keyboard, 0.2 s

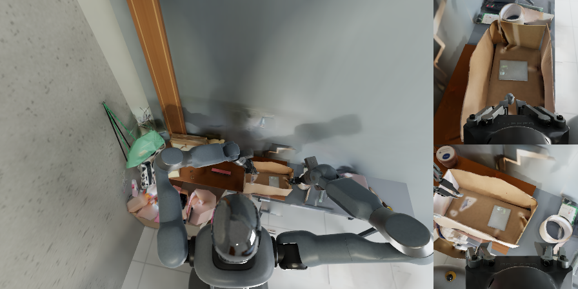R 397 1145 517, -8 94 34, 98 1 22, 72. L 212 1261 626, 55 84 -2, -5 1 -100, 14. Camera 1373, -2 83 55, 100 2 0

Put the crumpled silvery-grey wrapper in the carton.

L> d35 f38 s6 x5
